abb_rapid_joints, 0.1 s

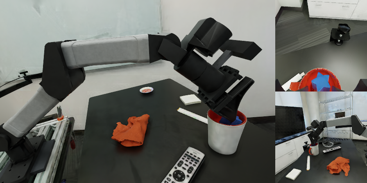R joints -21 148 145 -39 0 0, 604 -225 120, 70 -26 -67, -35 -94 0, 49. Camera 310 -451 354, 24 88 -40, 94 -32 -15
MoveAbsJ [-20.5,148.4,145.0,-38.7,-0.2,0.1], vmax, fine, tool0;
g_MoveTo 48.9;

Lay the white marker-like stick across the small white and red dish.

MoveAbsJ [-20.5,148.3,145.3,-39.0,-0.2,0.1], vmax, fine, tool0;
g_MoveTo 49.3;
